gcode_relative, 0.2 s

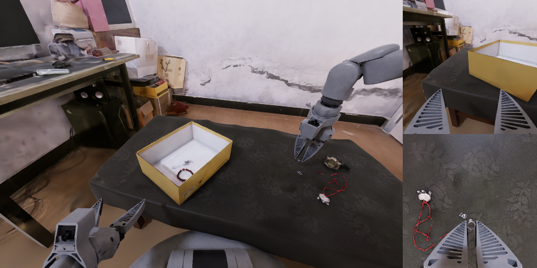R 528 -384 76, 3 1 -100, 76 65 3, 17. L 323 265 74, 91 1 -41, 0 -100 -2, 119. Base. Camera 42 24 538, 81 0 -58, 0 -100 0

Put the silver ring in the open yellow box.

T1 G91 G1 X-2.5 Y24.8 Z8.9 A0.4 B-0.9 C-1.4 S11.3
